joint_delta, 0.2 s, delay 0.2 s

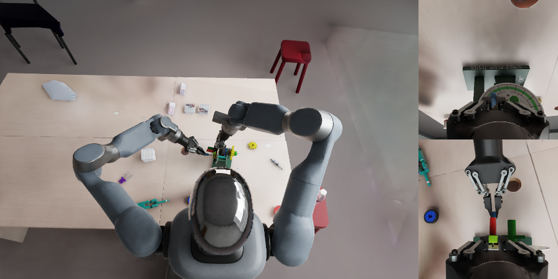R joints 65 76 -115 90 97 -26 -37, 474 -1 180, -6 32 -95, 98 -18 -13, 16. L joints -25 -44 76 -81 131 -1 -57, 481 52 120, -12 -71 -70, 98 -19 3, 10. Camera -116 27 1247, 52 0 -85, 2 -100 1

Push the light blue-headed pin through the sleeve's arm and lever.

R505495501515501503517484 L500500500500500500500490
